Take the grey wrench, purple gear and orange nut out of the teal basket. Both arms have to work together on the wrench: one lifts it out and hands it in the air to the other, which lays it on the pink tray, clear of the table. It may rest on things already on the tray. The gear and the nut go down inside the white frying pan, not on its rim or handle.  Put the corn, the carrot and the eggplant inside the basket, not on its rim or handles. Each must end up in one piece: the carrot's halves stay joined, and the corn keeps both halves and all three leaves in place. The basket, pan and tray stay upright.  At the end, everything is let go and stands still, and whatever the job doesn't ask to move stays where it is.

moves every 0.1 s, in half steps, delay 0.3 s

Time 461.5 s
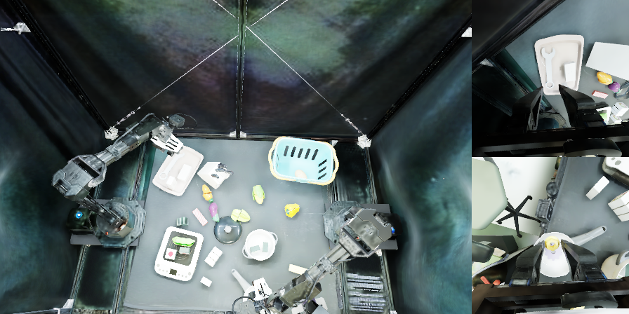C566 R512803234454587483471503596033 L428786378499600501587501450032

R508534513505500496490
R510528514505500496514
R510528517505500493508
R510526514505502493506
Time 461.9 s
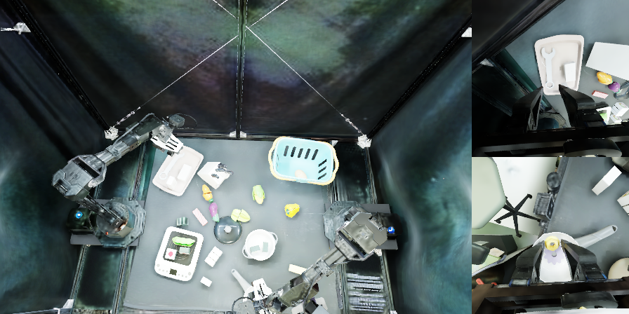C566 R512809233454587483471503596033 L428786378499600501587501450032

R511526515505502493500
R508520513
R504512508
R501508506
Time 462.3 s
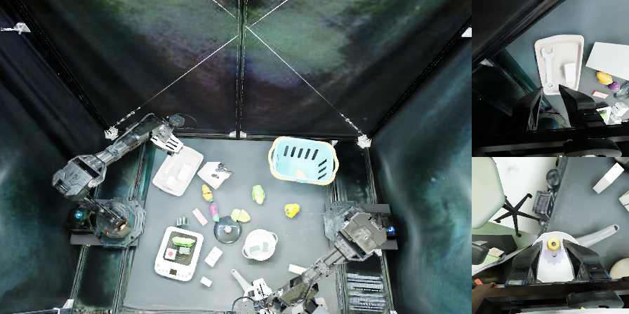C566 R513810234455588484471503596041 L428786378499600501587501450032

R499502504
hold
R498500503
hold
